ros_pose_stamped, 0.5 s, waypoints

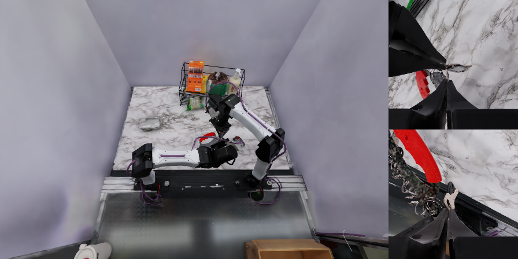R 224 -96 193, -4 12 -99, 53 -84 -12, 3. L 183 -91 197, 78 -43 -45, -62 -60 -51, 1. Camera -162 59 956, 49 -1 -87, -1 -100 1
right_pose: {position: {x: 0.2235, y: -0.0959, z: 0.1932}, orientation: {x: -0.959, y: -0.277, z: 0.003, w: 0.063}}
right_gripper: {position: 0.0032}
left_pose: {position: {x: 0.1830, y: -0.0914, z: 0.1969}, orientation: {x: -0.724, y: 0.447, z: -0.525, w: 0.027}}
left_gripper: {position: 0.0015}

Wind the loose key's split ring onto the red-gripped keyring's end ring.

right_pose: {position: {x: 0.2213, y: -0.0954, z: 0.1934}, orientation: {x: -0.959, y: -0.276, z: -0.003, w: 0.067}}
right_gripper: {position: 0.0000}
left_pose: {position: {x: 0.1837, y: -0.0911, z: 0.1966}, orientation: {x: -0.726, y: 0.443, z: -0.525, w: 0.028}}
left_gripper: {position: 0.0000}
